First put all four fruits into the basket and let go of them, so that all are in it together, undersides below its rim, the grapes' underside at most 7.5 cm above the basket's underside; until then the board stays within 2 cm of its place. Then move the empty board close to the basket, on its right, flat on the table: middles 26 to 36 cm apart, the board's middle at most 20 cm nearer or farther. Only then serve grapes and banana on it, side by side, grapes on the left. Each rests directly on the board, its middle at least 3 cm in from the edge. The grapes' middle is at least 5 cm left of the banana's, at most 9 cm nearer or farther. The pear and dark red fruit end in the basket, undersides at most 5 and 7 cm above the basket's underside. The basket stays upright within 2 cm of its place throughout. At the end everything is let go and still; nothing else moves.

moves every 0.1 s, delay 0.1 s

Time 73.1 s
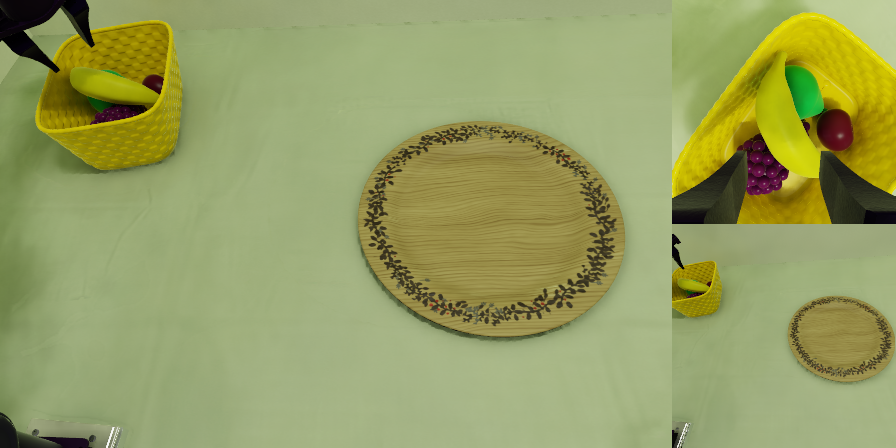C556 R406589382493596528575487565048

R538492484504511501500
R538497484503511501500
R538499484504511501540
R538499485504511501540
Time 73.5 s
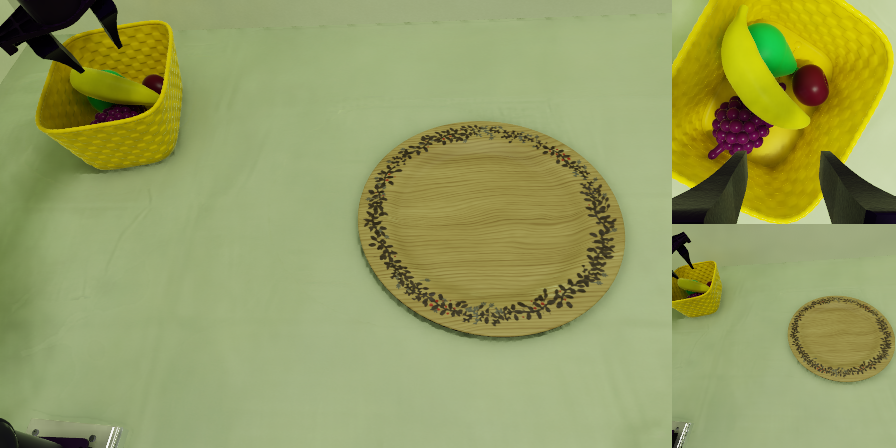C556 R419589375496595530583487554063

R538499485504510501537
R538498485504510501518
R538498484504510500507
R538499484504510500500
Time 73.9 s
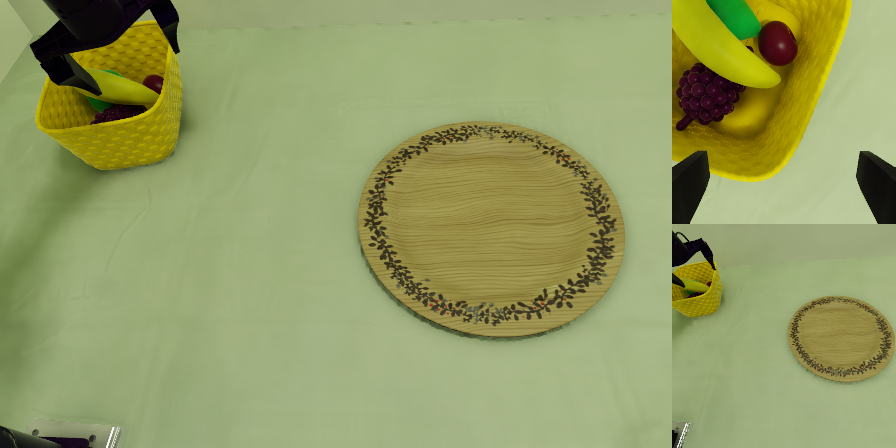C556 R432590369498594533590487542100

R538499485505509500500
R539499485505509501500
R539499485505509501500
R538500484504510501500
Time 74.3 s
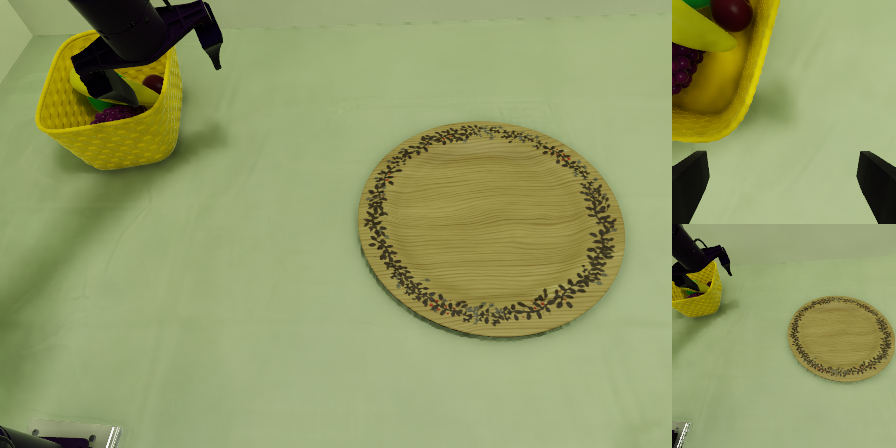C556 R445592363501593536594487531100

R538501484504510500500
R538501484504509500500
R538501484505509501500
R538501484505509501500
